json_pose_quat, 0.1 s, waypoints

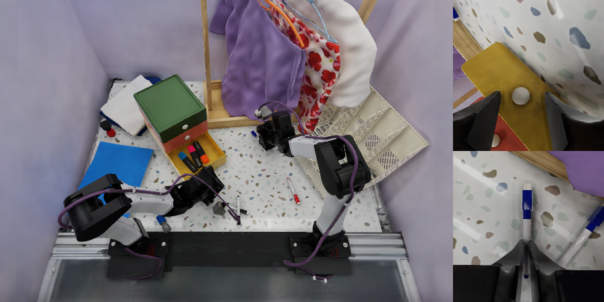R 413 -131 25, 62 41 -67, 54 -84 -1, 8. L 248 81 45, 62 -42 -67, -42 54 -73, 55. Camera -167 11 968, 49 0 -87, 0 -100 0
{"right": {"position": [0.413, -0.131, 0.025], "rotation": [0.120, -0.879, -0.255, -0.385], "gripper": 0.008}, "left": {"position": [0.248, 0.081, 0.045], "rotation": [0.230, -0.337, 0.848, -0.338], "gripper": 0.055}}

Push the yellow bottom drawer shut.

{"right": {"position": [0.398, -0.129, 0.068], "rotation": [0.120, -0.874, -0.254, -0.397], "gripper": 0.000}, "left": {"position": [0.258, 0.088, 0.045], "rotation": [0.226, -0.325, 0.850, -0.346], "gripper": 0.056}}
